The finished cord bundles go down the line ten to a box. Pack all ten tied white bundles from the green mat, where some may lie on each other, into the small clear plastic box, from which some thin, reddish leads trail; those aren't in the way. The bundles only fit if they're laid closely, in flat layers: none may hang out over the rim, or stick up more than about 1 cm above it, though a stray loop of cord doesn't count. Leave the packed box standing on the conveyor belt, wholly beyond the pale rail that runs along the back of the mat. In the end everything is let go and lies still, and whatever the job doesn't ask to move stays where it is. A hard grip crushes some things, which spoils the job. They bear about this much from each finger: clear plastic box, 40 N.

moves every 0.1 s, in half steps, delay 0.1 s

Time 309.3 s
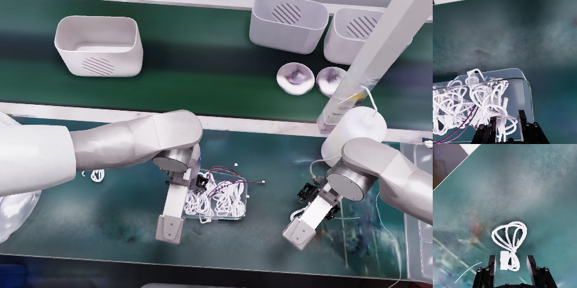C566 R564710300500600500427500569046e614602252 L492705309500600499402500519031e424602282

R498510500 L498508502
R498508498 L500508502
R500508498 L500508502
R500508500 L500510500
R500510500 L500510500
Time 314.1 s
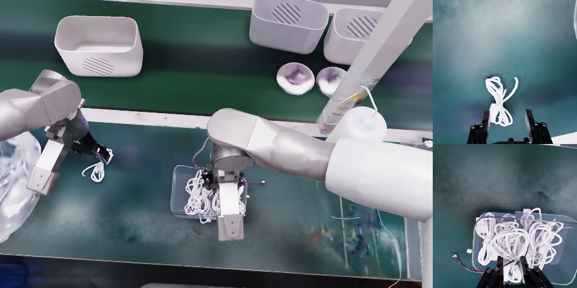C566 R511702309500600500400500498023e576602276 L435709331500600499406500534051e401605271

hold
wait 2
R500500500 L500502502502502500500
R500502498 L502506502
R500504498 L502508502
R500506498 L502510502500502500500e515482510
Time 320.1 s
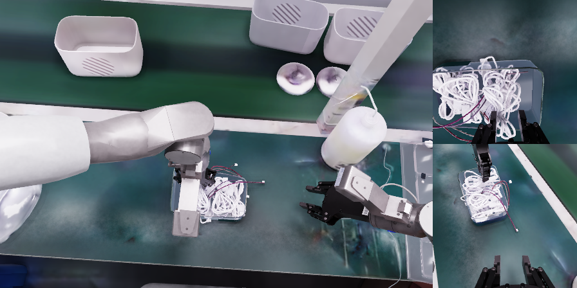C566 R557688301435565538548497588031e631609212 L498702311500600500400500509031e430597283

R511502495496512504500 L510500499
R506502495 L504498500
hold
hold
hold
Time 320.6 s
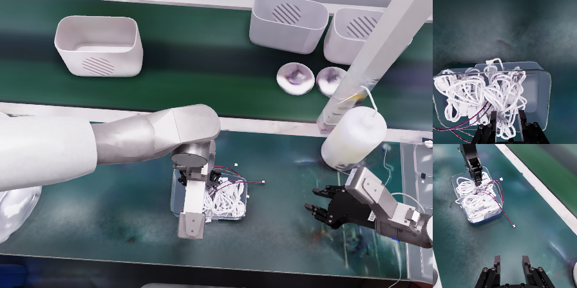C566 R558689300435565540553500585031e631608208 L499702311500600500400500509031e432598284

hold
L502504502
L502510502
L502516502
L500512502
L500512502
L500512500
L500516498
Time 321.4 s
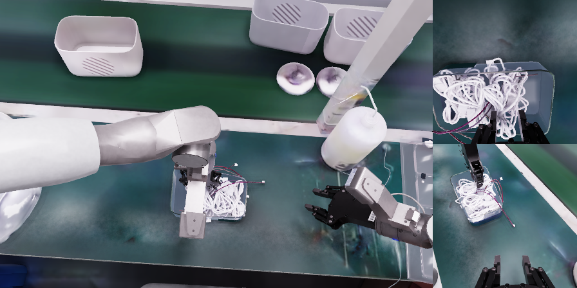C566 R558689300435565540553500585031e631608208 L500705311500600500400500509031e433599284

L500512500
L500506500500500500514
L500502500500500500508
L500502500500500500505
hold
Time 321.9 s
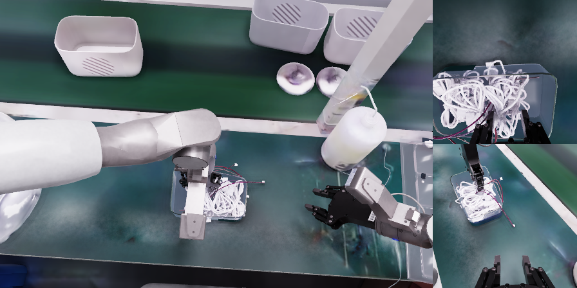C566 R558689300435565540553500585031e631608208 L500706311500600500400500509039e433599284

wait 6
L500490500
L500482500
L494464501500500500493
L490452501502500500493
L474460501520500500486
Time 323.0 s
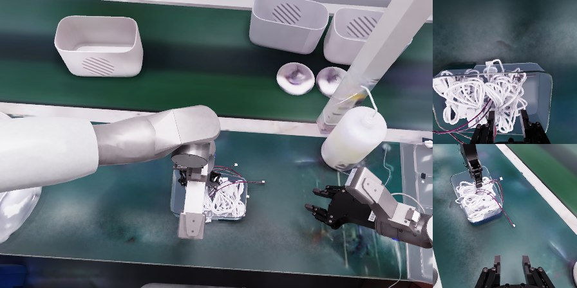C566 R558689300435565540553500585031e631608208 L498701311500600500400500509033e430597283

L462476498538498498487
L446492486542498497491
L442498482542500497500
L446506482540500498500
L452510483538498498500
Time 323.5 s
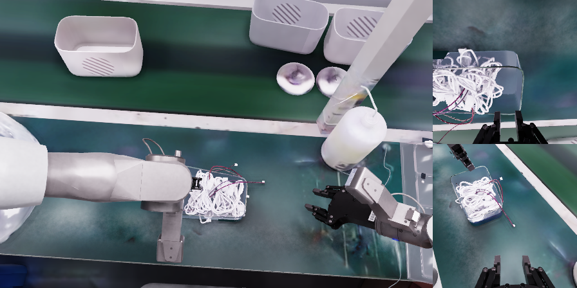C566 R558689300435565540553500585031e631608208 L487698312502592539400499506021e418592279

L466518488532498499500e475532495
L479528488524498499500e488544503
L491528487514498498500
L495520489508500499500
L499508494
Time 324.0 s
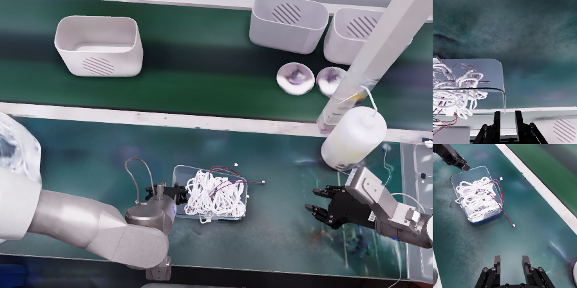C566 R558689300435565540553500585031e631608208 L482702312503582558400500505021e415597279

L498506496
L500502498
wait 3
L500504500
L500510500
L500512502
L500514502
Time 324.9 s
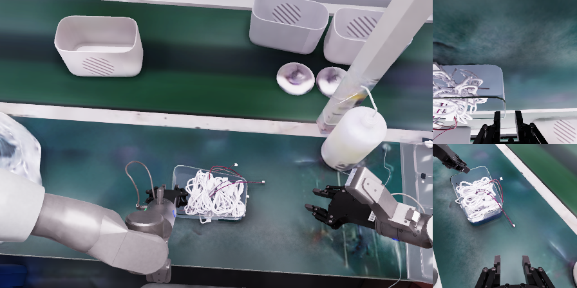C566 R558689300435565540553500585031e631608208 L482704311502582558400500505021e415599279

L500514502e494526499
L500512500e490528497
L500514500498496500500
L500514502
L502512502
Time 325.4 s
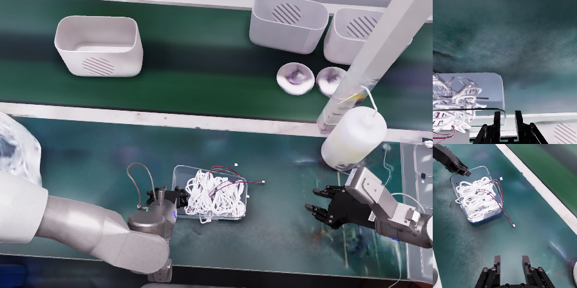C566 R558689300435565540553500585031e631608208 L482707312501582558400499504021e415603279

L502510500
L502512502
L500512502e494520497
L502508500500500500488e492518497
L504504498498498500488
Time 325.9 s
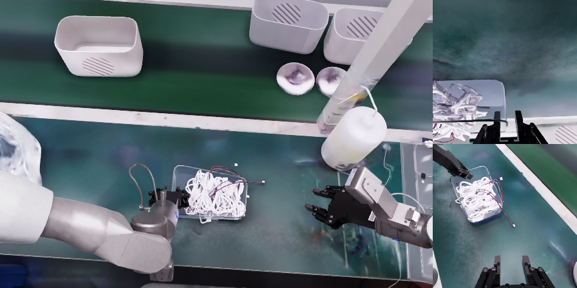C566 R558689300435565540553500585031e631608208 L483710312502582558400499504017e415606279

L504500500500500500484
L502498502500500498491
hold
hold
hold
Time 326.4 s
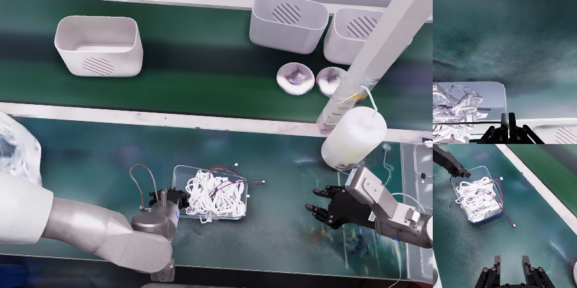C566 R558689300435565540553500585031e631608208 L483710312502582557400500504002e415606279

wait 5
L500496500
L500490500
L502478502
L503468506
L504462522
L504462534
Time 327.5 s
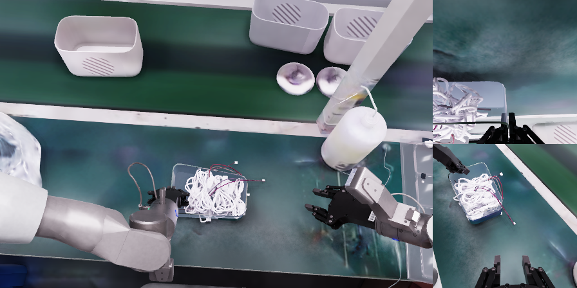C566 R558689300435565540553500585031e631608208 L483706312501583556400499504002e414604278

L503472566
L502486590
L497492605
L499494603
L501494602
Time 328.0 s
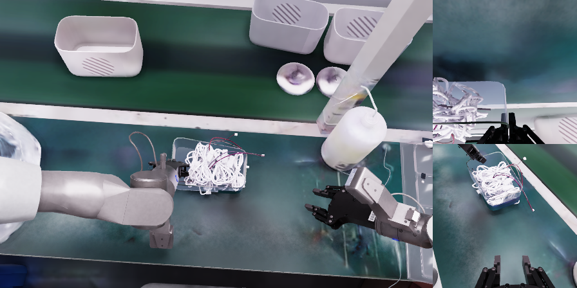C566 R558689300435565540553500585031e631608208 L483703332502583556400500504002e414602279

L501496600
L501496600e523520510
L501496599e527524511
L503498598
L503498598
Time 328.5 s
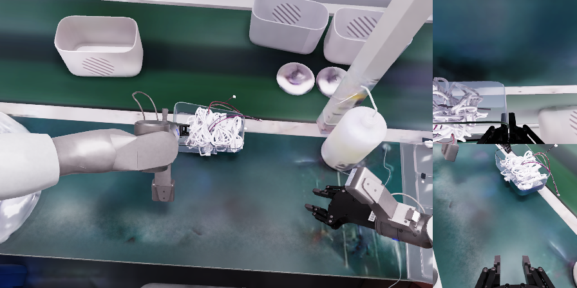C566 R558689300435565540553500585031e631608208 L482702356502582557400500504002e421606281

L501498600
L501498600
L501496600
L501496599
L499502587
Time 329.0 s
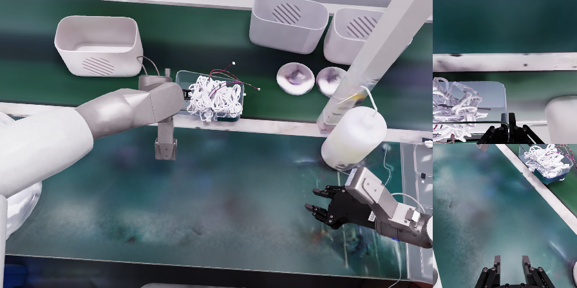C566 R558689300435565540553500585031e631608208 L483702380503583556400500504002e436612284

L498510573
L497520543
L496524521
L497522506
L500514502
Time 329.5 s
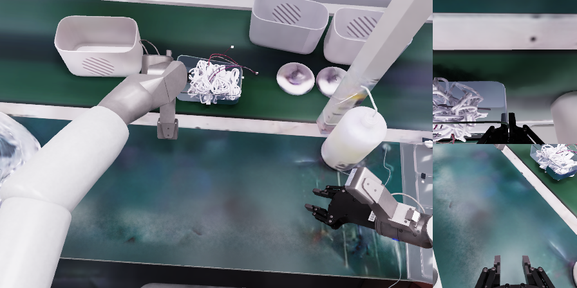C566 R558689300435565540553500585031e631608208 L482707389502582557400500503002e451621283

L502506502
hold
Le494502501
Le492502501
L504498500
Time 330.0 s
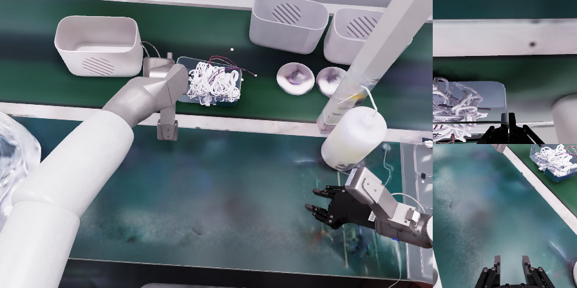C566 R558689300435565540553500585031e631608208 L483708389502582557400500504002e453623282

hold
L496498502
L500496502
L500498502
hold
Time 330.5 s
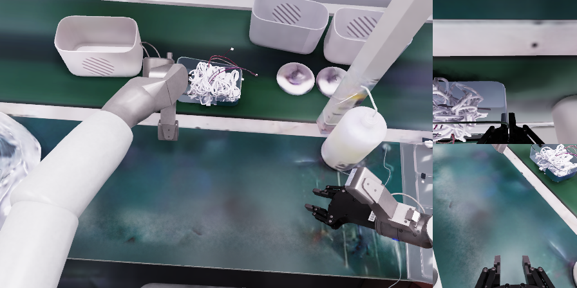C566 R558689300435565540553500585031e631608208 L482707390502582557400500503002e452623282

hold
L504502498
L504502498
hold
hold
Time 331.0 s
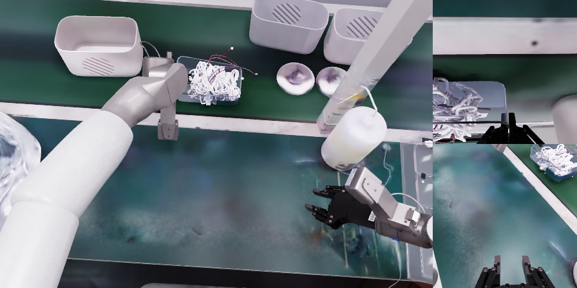C566 R558689300435565540553500585031e631608208 L482708390502582557400500503002e453623282

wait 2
L500506500
L500512500502502502500
L500510498
L498510498
L496512500
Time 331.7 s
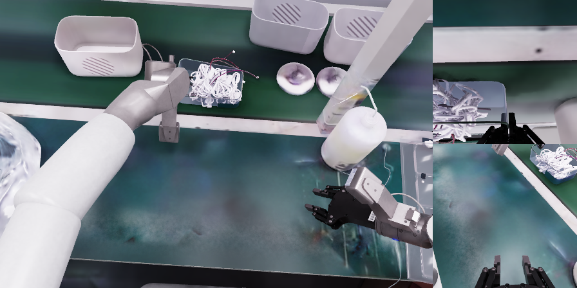C566 R558689300435565540553500585031e631608208 L483710389502582558400499505002e453624281

L496510502
L498504500500500500518
L498502498500500500518
L498502498500500500514
L494500501
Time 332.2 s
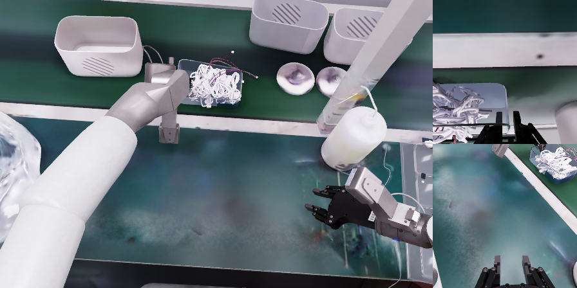C566 R558689300435565540553500585031e631608208 L483711389503581558400500505018e454625281

L496500500
L496500500e506504497
Le508504497
Le508504497
Le508504497
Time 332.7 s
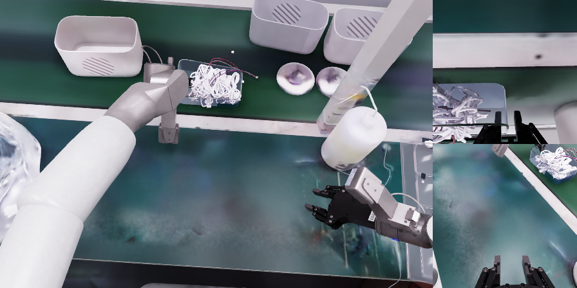C566 R558689300435565540553500585031e631608208 L483711389502581558400500505018e453625281

Le508504497
Le510504497
L500492498e489490505
L500484496e473480509
L501468488
L504456481
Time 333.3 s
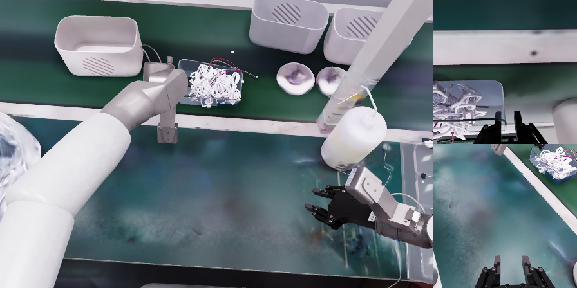C566 R558689300435565540553500585031e631608208 L482708388501581558400499504018e448621282

L507448473496502498500
L508446467494500499500
L512440440486498500500
L513436420480498498500
L517432412478498498500e443462494
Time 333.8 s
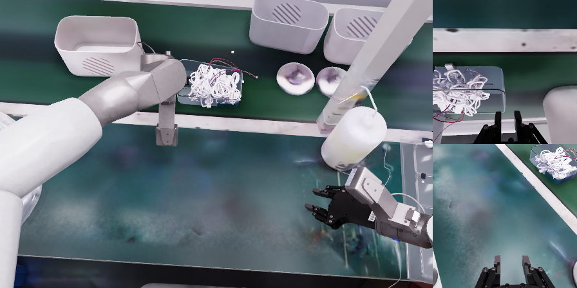C566 R558689300435565540553500585031e631608208 L483695376500587550400499502018e434610284

L515436412478498498500e451472491
L520446421479498496500
L513454438484498498500
L507468457490500499500
L505478473494500501500
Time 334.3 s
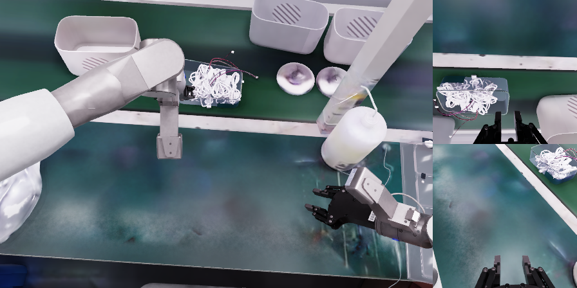C566 R558689300435565540553500585031e631608208 L485683358499593536400500499018e426603283

L502490486
L504496496
hold
hold
hold
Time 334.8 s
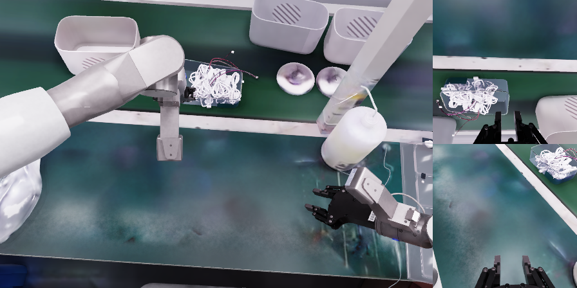C566 R558689300435565540553500585031e631608208 L485681357499594534400499499018e425601282

hold
hold
hold
hold
hold
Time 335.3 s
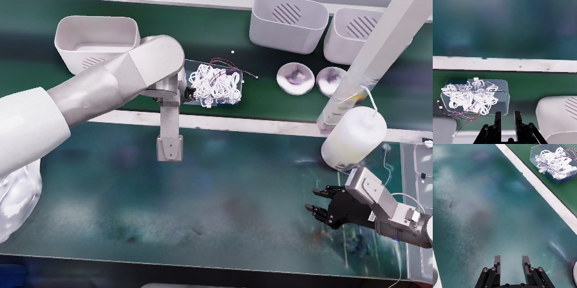C566 R558689300435565540553500585031e631608208 L485681356499594534400499499018e425601282

hold
hold
hold
hold
hold
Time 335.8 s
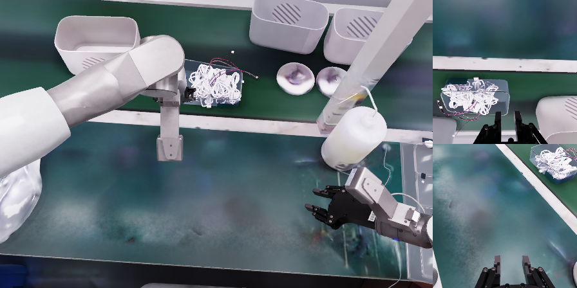C566 R558689300435565540553500585031e631608208 L485681356499594534400499499018e425601282

done
